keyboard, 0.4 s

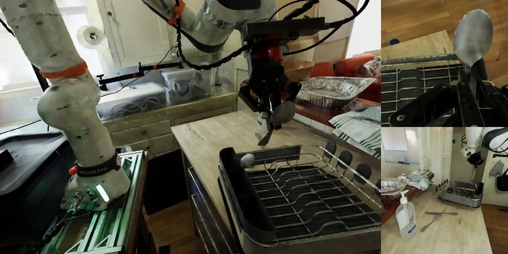R 153 185 357, -4 77 -63, -100 -2 4, 8. Camera 507, -5 44 90, 99 11 0

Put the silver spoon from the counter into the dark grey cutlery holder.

> a19 f13 s40 k2 q2 j1 x8
